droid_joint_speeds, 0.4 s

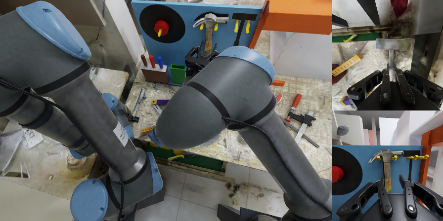R joints -34 -145 -104 74 25 -4, 640 25 698, 99 -15 3, -15 -99 -1, 49. L joints -50 -124 -152 14 88 223, 349 363 428, 13 6 -99, 7 99 7, 15. Camera 97 -13 1296, 35 22 -91, 23 -96 -14

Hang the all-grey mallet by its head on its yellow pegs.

[0.01, 0.05, -0.11, -0.12, -0.02, 0.16, 0.45, 0.00, 0.05, -0.01, -0.05, 0.00, 0.00, 1.00]
